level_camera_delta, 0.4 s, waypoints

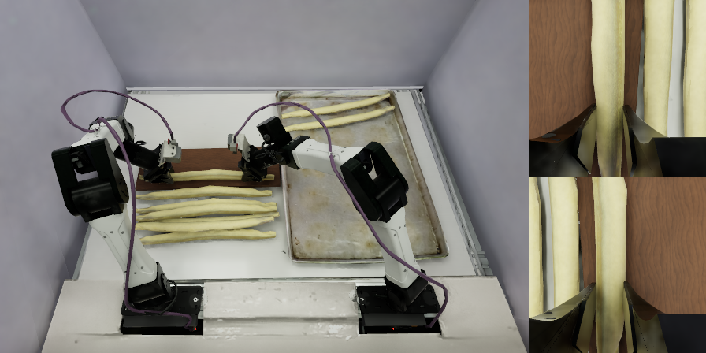R -62 819 478, -80 60 3, 4 1 100, 27. L -287 816 470, 67 74 6, 11 -1 -99, 26. Camera 859, 1 87 50, 100 -1 0

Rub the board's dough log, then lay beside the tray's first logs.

R497494543502501500485 L496499543501500500486
